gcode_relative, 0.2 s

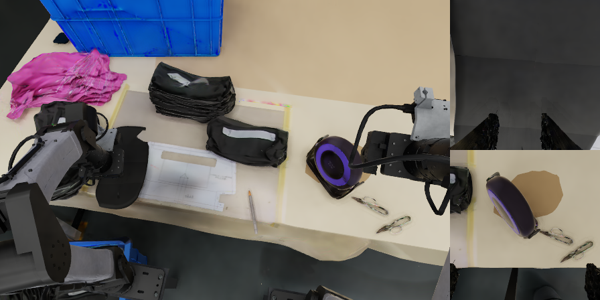R 275 -280 298, 44 -1 -90, -2 -100 0, 94. L 251 322 43, 11 0 -99, 23 -97 2, 33. Camera 23 -20 752, 43 7 -90, 16 -99 0

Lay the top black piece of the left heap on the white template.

T2 G91 G1 X-0.2 Y0.6 Z1.1 A0.1 B0.0 C-0.2 S34.4
